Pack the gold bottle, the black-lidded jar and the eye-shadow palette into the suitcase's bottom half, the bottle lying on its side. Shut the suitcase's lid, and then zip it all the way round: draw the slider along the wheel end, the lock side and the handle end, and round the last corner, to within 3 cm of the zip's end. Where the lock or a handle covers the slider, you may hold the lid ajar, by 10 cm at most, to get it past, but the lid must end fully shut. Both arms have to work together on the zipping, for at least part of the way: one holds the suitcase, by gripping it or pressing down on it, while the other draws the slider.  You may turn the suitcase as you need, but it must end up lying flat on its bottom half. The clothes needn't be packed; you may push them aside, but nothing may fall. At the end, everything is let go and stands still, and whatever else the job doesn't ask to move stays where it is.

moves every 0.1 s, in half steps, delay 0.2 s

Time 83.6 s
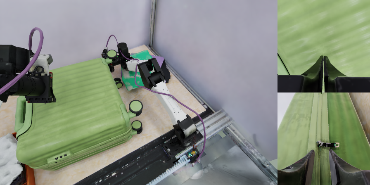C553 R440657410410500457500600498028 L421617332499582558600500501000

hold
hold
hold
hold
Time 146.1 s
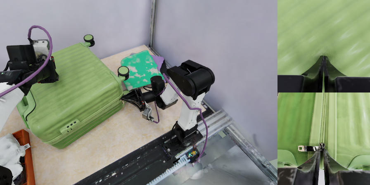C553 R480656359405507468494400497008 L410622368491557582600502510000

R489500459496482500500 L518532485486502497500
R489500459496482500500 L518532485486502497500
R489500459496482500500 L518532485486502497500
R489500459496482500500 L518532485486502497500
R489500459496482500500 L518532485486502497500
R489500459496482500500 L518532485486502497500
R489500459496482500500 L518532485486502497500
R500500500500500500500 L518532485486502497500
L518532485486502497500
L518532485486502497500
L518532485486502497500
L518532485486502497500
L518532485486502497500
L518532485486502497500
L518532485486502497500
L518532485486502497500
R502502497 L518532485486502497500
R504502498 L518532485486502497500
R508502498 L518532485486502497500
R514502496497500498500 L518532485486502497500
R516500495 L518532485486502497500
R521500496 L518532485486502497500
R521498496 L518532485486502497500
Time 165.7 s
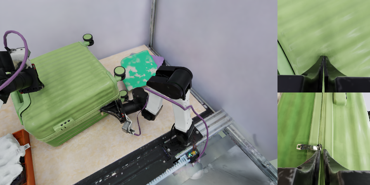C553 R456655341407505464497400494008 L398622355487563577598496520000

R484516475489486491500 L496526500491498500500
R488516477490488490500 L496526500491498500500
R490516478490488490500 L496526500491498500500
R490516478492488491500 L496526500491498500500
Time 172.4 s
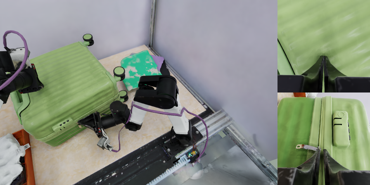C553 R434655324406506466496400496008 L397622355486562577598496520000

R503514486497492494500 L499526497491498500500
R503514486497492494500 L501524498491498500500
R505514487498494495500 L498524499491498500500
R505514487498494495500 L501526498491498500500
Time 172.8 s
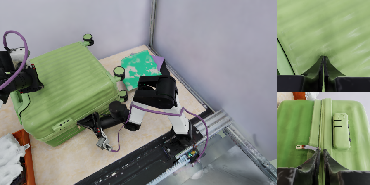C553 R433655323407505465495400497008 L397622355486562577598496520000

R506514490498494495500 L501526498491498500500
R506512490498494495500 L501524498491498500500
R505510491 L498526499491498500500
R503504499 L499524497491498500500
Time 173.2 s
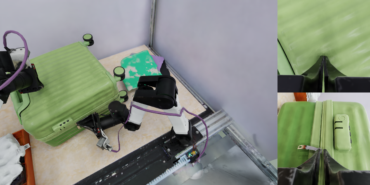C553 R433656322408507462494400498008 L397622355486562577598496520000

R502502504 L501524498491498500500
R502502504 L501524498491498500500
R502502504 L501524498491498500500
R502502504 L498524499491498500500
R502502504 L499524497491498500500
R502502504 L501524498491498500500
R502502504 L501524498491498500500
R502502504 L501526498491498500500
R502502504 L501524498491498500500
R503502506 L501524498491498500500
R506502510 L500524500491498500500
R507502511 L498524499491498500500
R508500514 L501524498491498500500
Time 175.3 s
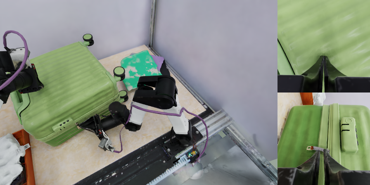C553 R434659321408510461490401499008 L397622355486562577598496520000

R466482504500510509500 L498524499491498500500
R461480503499512511500 L499524497491498500500
R456484500499512511500 L500524500491498500500
R453482498498512512500 L501524498491498500500
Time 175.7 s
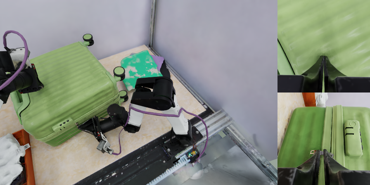C553 R433661320408511462488401499008 L397622355486562577598496520000

R448472494498514515500 L498524499491498500500
R446466494500514516500 L499524497491498500500
R448458494502516517500 L501524498491498500500
R451456497502516517500 L501524498491498500500
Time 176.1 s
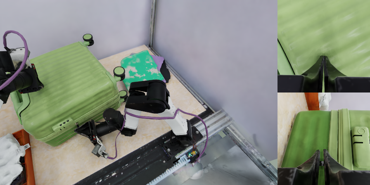C553 R428664317407512464488401500008 L397622355486562577598496520000

R456460500501518514500 L499524497491498500500
R459468500500518512500 L499524497491498500500
R462474499500518509500 L501524498491498500500
R462478499501518507500 L499524497491498500500
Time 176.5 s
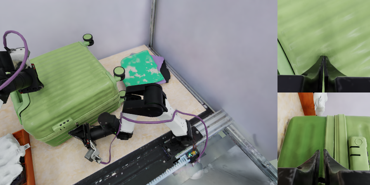C553 R423662314406509468491400499008 L397622355486562577598496520000

R461482496499518506500 L498524499491498500500
R461484496500518504500 L501524498491498500500
R459484495500516504500 L501524498491498500500
R457482494500516504500 L501524498491498500500
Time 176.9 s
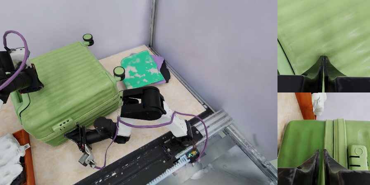C553 R419662311404509472492400499008 L397622355486562577598496520000

R457478491499514506500 L501524498491498500500
R458476490498514508500 L499526497491498500500
R460470486499512511500 L499526497491498500500
R461466487499510511500 L501524498491498500500
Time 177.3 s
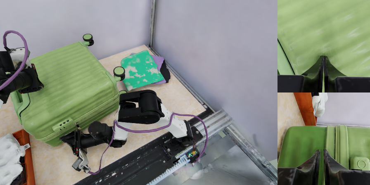C553 R414663307403509476491400498008 L397622355487562577598496520000

R465458489498508512500 L501524498491498500500
R467452493497506514500 L498524499491498500500
R475458500498506512500 L499524497491498500500
R480466503499506511500 L499526497491498500500
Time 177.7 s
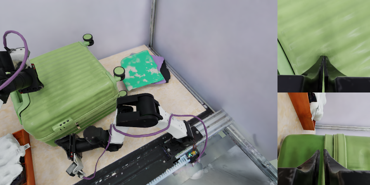C553 R411662304403508477492400498008 L397622355487562577598496520000

R484472507498506508500 L499524497491498500500
R486474508498506508500 L499524497491498500500
R487472506498506508500 L501524498491498500500
R487470506497506510500 L501526498491498500500
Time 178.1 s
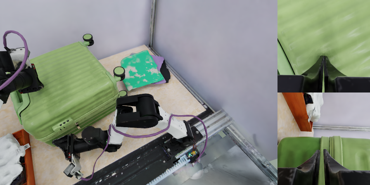C553 R410660303403507477493400498008 L397622355487562577598496520000

R487472506498504508500 L501524498491498500500
R491480504499502506500 L499524497491498500500
R496488502 L499524497491498500500
R499496502 L499526497491498500500
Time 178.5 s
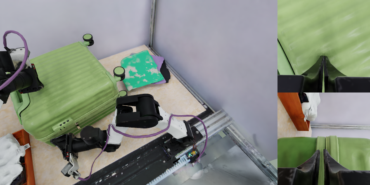C553 R408658304402504479496400499008 L397622355487562577598496520000

L499526497491498500500
L501524498491498500500
L501524498491498500500
L499524497491498500500
L499524497491498500500
R517498503499504502500 L500524500491498500500
R533498503499506502500 L501526498491498500500
R558500519500506500500 L501524498491498500500
R580504529 L499524497491498500500
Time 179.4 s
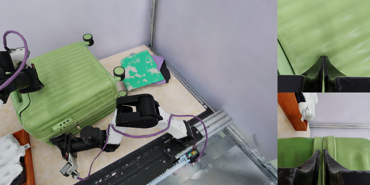C553 R408657304402503480497400499008 L397622355487562577598496520000

R585488544499504502500 L499524497491498500500
R580458557499506511500 L498524499491498500500
R577442562498504515500 L499524497491498500500
R578446561499500513500 L499524497491498500500
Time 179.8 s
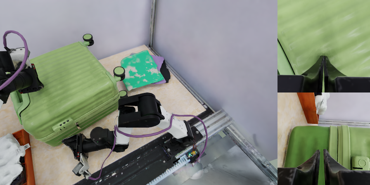C553 R419664307402509482491400499008 L397622355487562577598496520000

R581456553500494512500 L501524498491498500500
R578462549500490509500 L499526497491498500500
R562464540500488509500 L499524497491498500500
R548466532500488509500 L498524499491498500500
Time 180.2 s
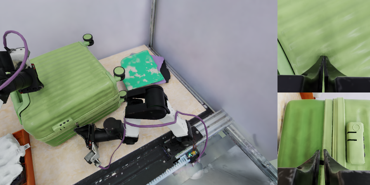C553 R430661319401507487493400500008 L397622355487562577598496520000

R530466512501490510500 L501524498491498500500
R521474496501490507500 L499524497491498500500
R516478488502490505500 L499524497491498500500
R513480489501492503500 L501524498491498500500
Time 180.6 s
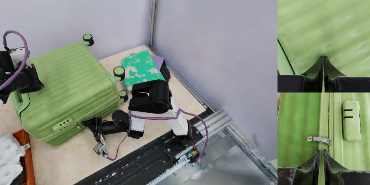C553 R436660325401505485495400500008 L397622355487562577598496520000

R514482492501494503500 L501524498491498500500
R513484494 L499524497491498500500
R511486497 L499524497491498500500
R505492498 L501524498491498500500
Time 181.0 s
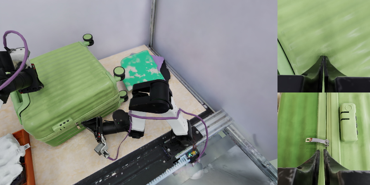C553 R436658324402503483497400500008 L397622355487562577598496520000

L501526498491498500500
L499524497491498500500
L498524499491498500500
L499524497491498500500
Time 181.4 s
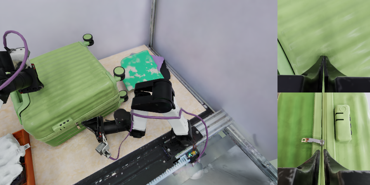C553 R437657323402502481498400500008 L397622355487562577598496520000

L501524498491498500500
R498502503 L501524498491498500500
R496502507 L501524498491498500500
R491502511 L499524497491498500500
R487502511 L499524497491498500500
R481500512 L499526497491498500500
R477500512 L499524497491498500500
R475502511 L499526497491498500500
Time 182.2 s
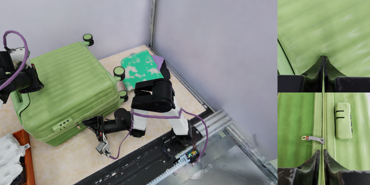C553 R437657325402502482498400500008 L397622355487562577598496520000

R477506508 L501526498491498500500
R480510507 L501524498491498500500
R483510506 L498524499491498500500
R484512507 L499524497491498500500
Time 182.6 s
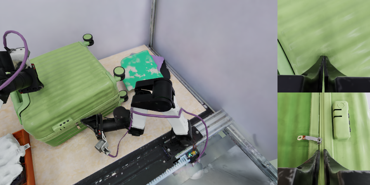C553 R436655326402501481499400500008 L397622355487562577598496520000

R486512508 L499526497491498500500
R486512508 L499524497491498500500
R486512508 L499524497491498500500
R486512508 L499524497491498500500
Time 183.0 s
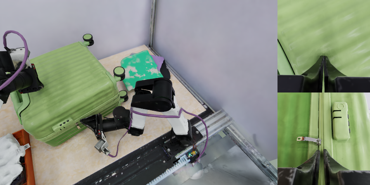C553 R435655325402501480499400500008 L397622355487562577598496520000

R490514510 L499524497491498500500
R493512512499506497500 L501524498491498500500
R495512513499508497500 L499524497491498500500
R498510515499508497500 L501524498491498500500
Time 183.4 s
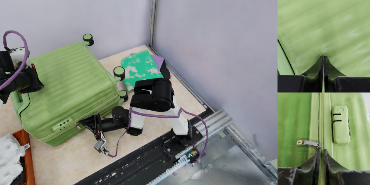C553 R434655324403501477499400500008 L397622355487562577598496520000

R498508515499508497500 L499524497491498500500
R498508515499508497500 L499526497491498500500
R498510515500508496500 L501524498491498500500
R498508515500508496500 L499524497491498500500
R499508513499508497500 L501524498491498500500
R499508513499508497500 L499526497491498500500
R499508513500508496500 L499524497491498500500
R499508513500508496500 L501524498491498500500
R506508506499508497500 L501524498491498500500
R514508496499508497500 L499524497491498500500
R514508496499508497500 L499524497491498500500
R513510498500508496500 L499524497491498500500
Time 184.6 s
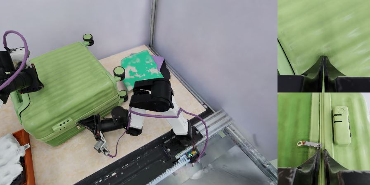C553 R434655324403501477499400500008 L397622355487562577598496520000

R510512503498508495500 L501524498491498500500
R507516504498508495500 L501524498491498500500
R504516500498506495500 L499524497491498500500
R502516497498506495500 L498524499491498500500
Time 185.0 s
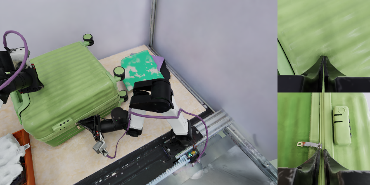C553 R434655324402501479499400500008 L397622355487562577598496520000

R498516495498504495500 L499524497491498500500
R497516494498504495500 L501524498491498500500
R494516494499504493500 L501524498491498500500
R491514495499506493500 L499524497491498500500
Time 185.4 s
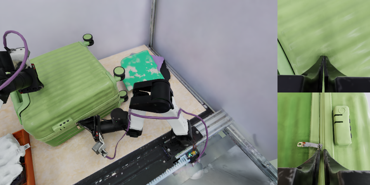C553 R433656324402501481499400500008 L397622355487562577598496520000

R491514495499506493500 L501524498491498500500
R490516497498508495500 L499524497491498500500
R485518494499506493500 L499526497491498500500
R478522490499506493500 L499524497491498500500
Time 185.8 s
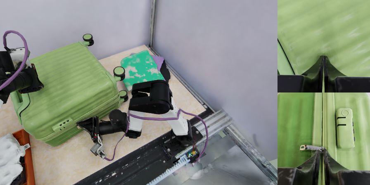C553 R432657323402502482498400500008 L397622355487562577598496520000

R471524486500506491500 L501524498491498500500
R467528481500506488500 L501524498492500498500
R464528475500504488500 L504526498492500498500
R462530469500502488500 L504524498490500497500
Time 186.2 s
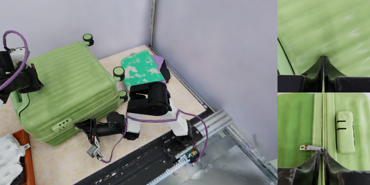C553 R429657321401502484498400500008 L397622355486562577598497521000

R461530467500500488500 L504526498490500497500
R461530464500498488500 L505526496490500497500
R461532464501496487500 L506524497490500497500
R462532462501494487500 L506524497490500497500
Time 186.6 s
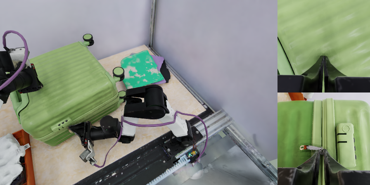C553 R423657318401501486499400499008 L396622355485562577598497521000

R463530463501496487500 L506526497490502497500
R463530463500496488500 L507526495490502497500
R464526466500498488500 L509526496490502497500
R466522467500498491500 L509524496490502497500
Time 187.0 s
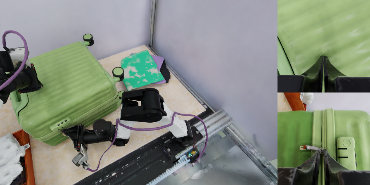C553 R417657314401502486499400499008 L396622355485562577598497521000

R470518467500498491500 L509524496490502497500
R475514467499496493500 L509524496490502497500
R481506469500496496500 L509524496490502497500
R484500468499494497500 L509524496490502497500
